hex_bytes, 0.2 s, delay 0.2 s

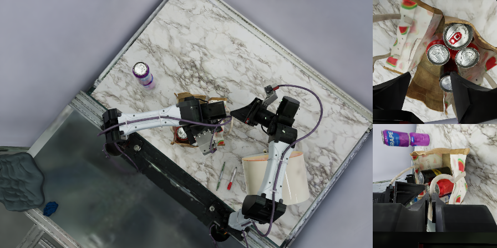R 183 995 123, -70 50 51, 55 83 -7, 8. L 48 1021 82, 21 94 -27, -90 8 -43, 74. Camera 1204, 0 100 8, 100 0 0

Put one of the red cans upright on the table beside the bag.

800800800800800800FFF7DF82E84C7F47F07E82FE
